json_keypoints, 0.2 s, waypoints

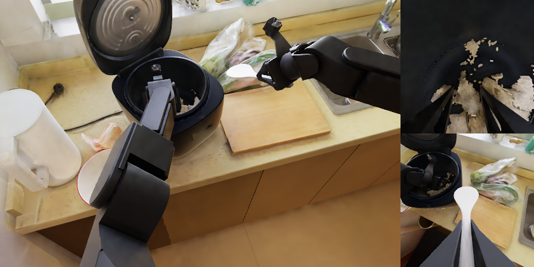R 557 -212 278, 59 29 -75, 41 -91 -3, 16. L 687 30 75, 42 -2 -91, -6 -100 -1, 50. Camera 113 71 773, 54 -15 -83, -27 -96 0
{"right": {"points": [486.5, -246.6, 368.4, 549.9, -195.4, 278.5, 564.5, -227.9, 277.3]}, "left": {"points": [635.8, 32.2, 183.9, 684.8, -4.9, 75.0, 688.9, 64.9, 75.6]}}

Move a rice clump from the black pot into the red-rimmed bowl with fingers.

{"right": {"points": [487.0, -246.8, 368.6, 553.0, -202.3, 278.2, 561.2, -220.5, 277.5]}, "left": {"points": [631.9, 30.7, 175.6, 678.8, -7.2, 66.1, 682.4, 62.4, 65.8]}}
